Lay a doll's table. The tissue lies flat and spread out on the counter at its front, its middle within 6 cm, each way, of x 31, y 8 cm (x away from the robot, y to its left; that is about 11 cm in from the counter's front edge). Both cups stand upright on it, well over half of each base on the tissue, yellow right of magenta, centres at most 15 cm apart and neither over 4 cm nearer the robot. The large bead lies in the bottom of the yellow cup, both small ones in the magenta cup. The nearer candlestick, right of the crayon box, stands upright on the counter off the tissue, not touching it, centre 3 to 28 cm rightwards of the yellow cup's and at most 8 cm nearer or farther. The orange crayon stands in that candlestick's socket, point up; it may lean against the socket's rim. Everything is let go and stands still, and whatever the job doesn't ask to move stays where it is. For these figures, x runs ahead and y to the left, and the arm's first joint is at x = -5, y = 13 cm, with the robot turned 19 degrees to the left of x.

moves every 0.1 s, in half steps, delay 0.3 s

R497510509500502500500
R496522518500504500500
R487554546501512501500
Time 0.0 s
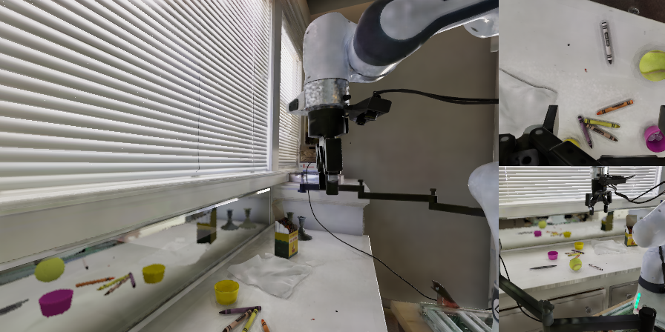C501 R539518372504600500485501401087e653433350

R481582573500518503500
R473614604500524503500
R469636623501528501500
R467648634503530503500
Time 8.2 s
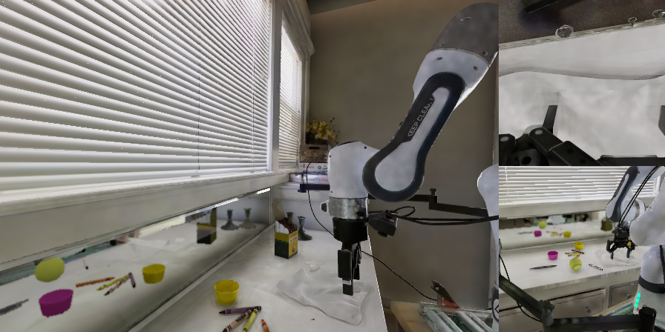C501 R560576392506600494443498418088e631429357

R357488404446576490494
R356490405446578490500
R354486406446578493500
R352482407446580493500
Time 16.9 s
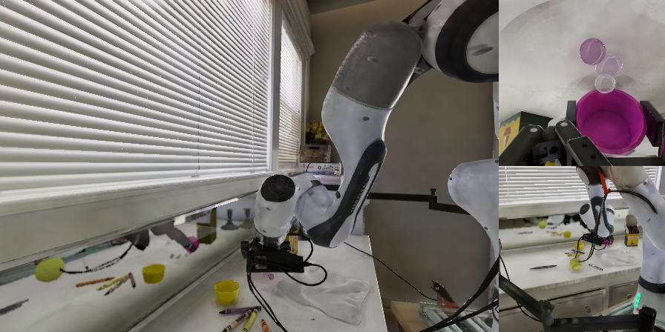C501 R510577433496571571400500495058e573454332

R513488521
R512488517
R512492511
R510498504
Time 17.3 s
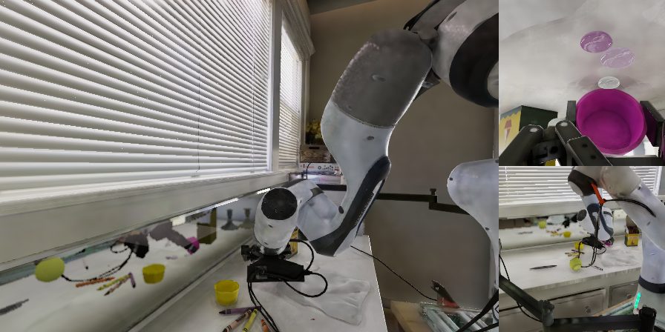C501 R511578435496565576400501495058e570461324

R507504498
R507504496
R504504496
R504504496
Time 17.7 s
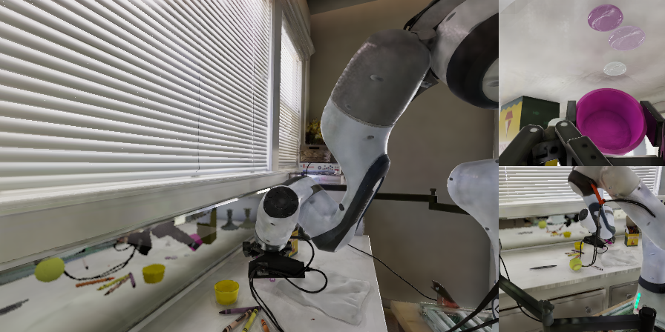C501 R511576437496563577400500495058e570461324

R501502496
hold
hold
hold
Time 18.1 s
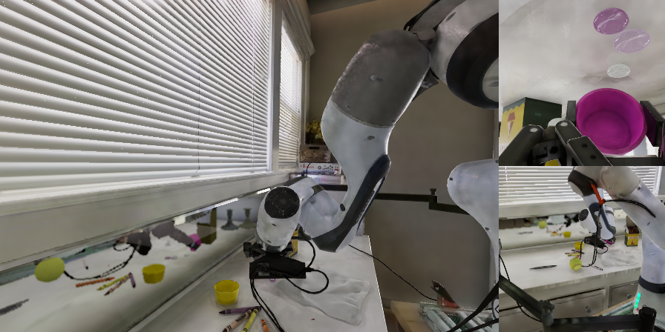C501 R512576437496564577400500495058e570461324

hold
hold
hold
hold
hold
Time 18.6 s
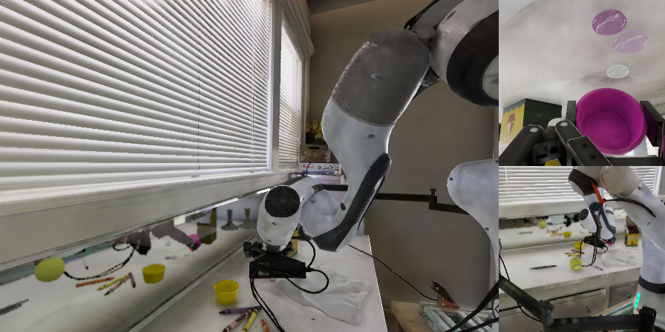C501 R512576437496564577400500495058e570460325

hold
R501500501496500499490
R501498501491500497490
R500496500477500498490
R500490497463500498490
R498484496448502497490
R496474496438504499490
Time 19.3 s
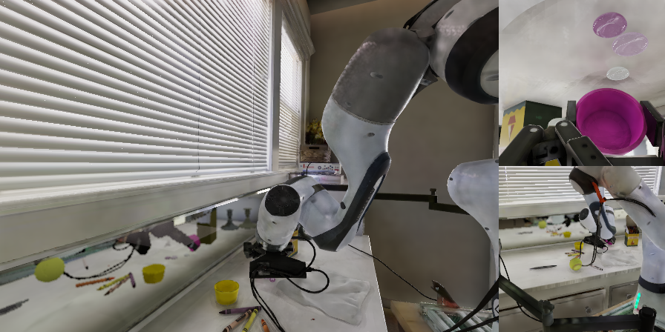C501 R512577436496566575400500495058e571458328

R495466487431504501490
R499460480428504503490
R517464456422512509490
R533478433420518512490
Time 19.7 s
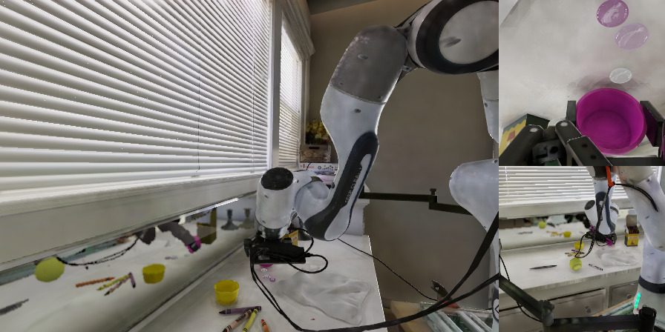C501 R512578437498581559400501495058e577448346

R550492407417526518490
R561502392414530521490
R572508381412536524490
R576508376410540525490
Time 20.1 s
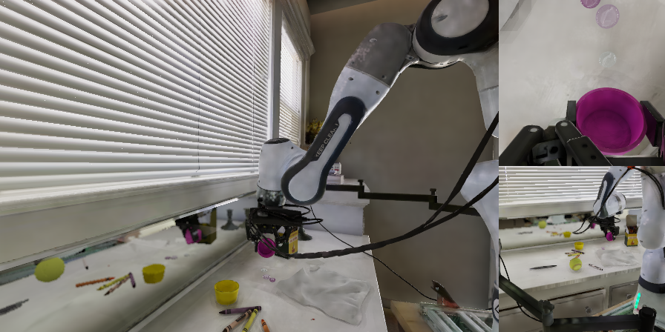C501 R513570434495597525400494503058e593438364

R576504376409542527490
R572500378407544528490
R567496382410544528490
R566494389412544527490
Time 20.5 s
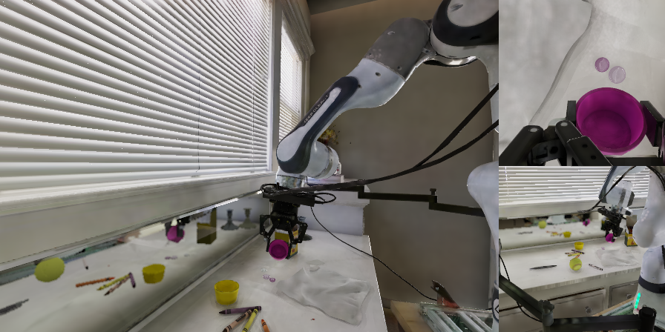C501 R522568420482597483404486525058e604434368

R561500401420540523490
R554506411428538520490
R540532431444532513490
R530556448455526510490
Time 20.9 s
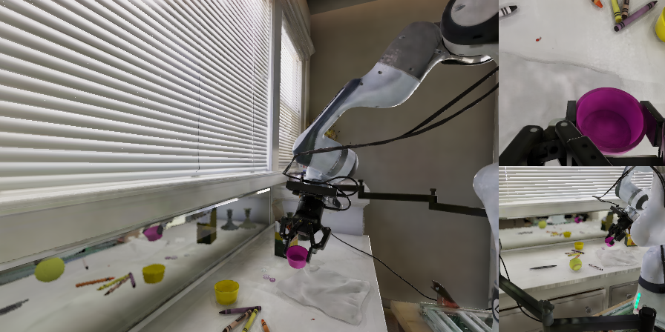C501 R531564404462577449413489548058e612432370

R516574471470518502490
R508588488482514496490
R504586498488510492490
R502576504491508492490
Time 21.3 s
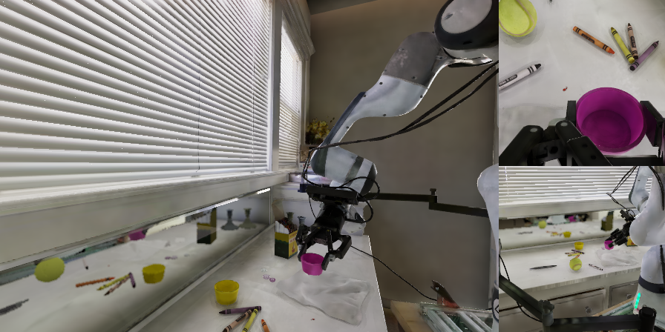C501 R537564394447556437421494561058e612433372

R499562507491508492490
R497552506491508492490
R499544504493508493490
R500540503494508492490
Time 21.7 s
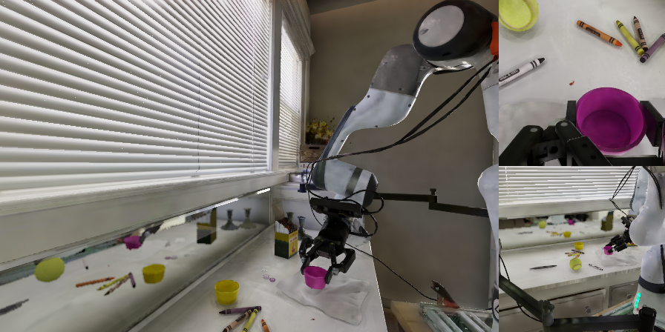C501 R538571392445553436422495562058e605435375

R500536503494508492490
R500534503494508492490
R500534503494508492490
R502534504494508492490
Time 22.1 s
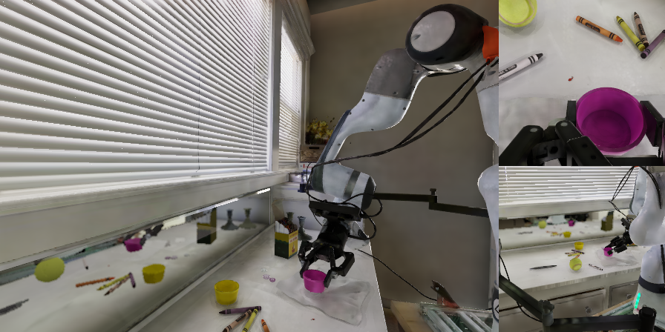C501 R538572392445553435422496562058e602437376

R503534503494506492490
R504528501496504493490
R503518500496502496490
R500508500
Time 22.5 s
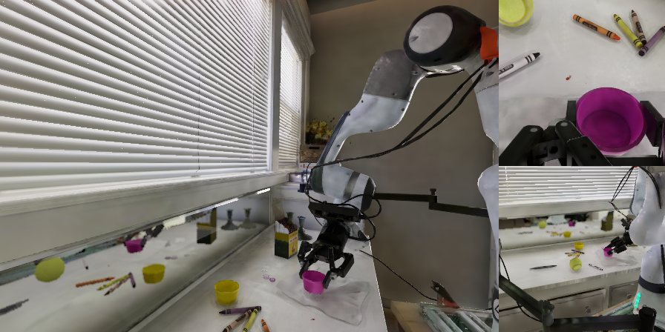C501 R537574393444553436423497564058e601437377

hold
hold
hold
hold
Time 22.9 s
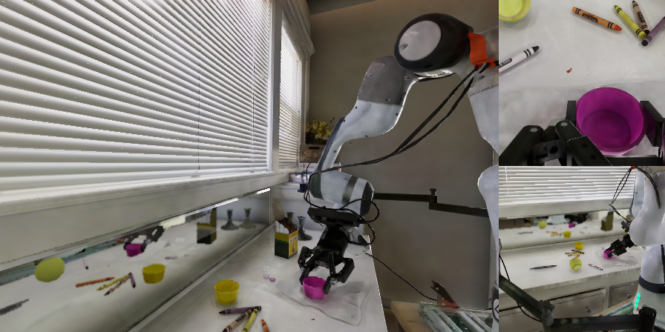C501 R537577393445553435424500565058e597439378

R501498499501500499521
R501498499501500499521
R501498499501500499521
R501498499501500499515
R501498499501500499506
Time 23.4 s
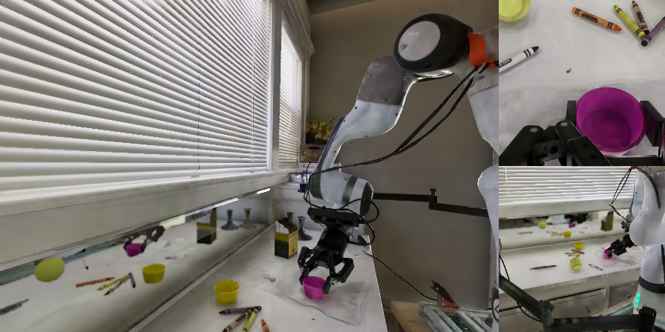C501 R537577393445553435424500565062e597439378

hold
hold
hold
hold
